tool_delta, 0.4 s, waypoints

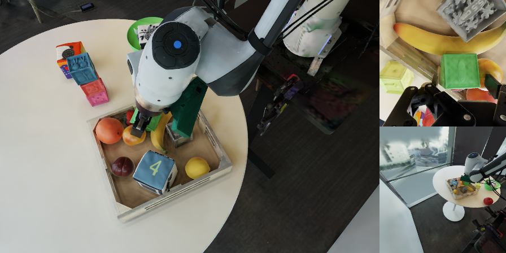R -120 581 327, -29 94 19, -34 8 -94, 79. Camera 648, 0 89 45, 100 0 0

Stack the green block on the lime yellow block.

R501498498501500500455
